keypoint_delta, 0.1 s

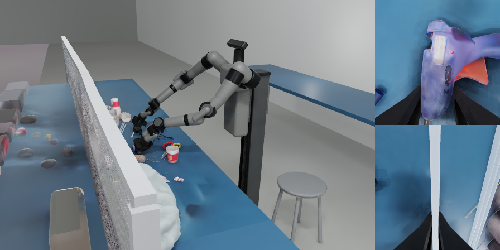R -365 826 2148, -48 87 10, -88 -48 1, 6. L -288 825 1813, -39 82 43, 80 6 60, 35. Camera 843, 0 34 94, 100 0 0

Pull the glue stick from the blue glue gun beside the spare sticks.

R500499500490495500501500500 L500500500472499479527503521
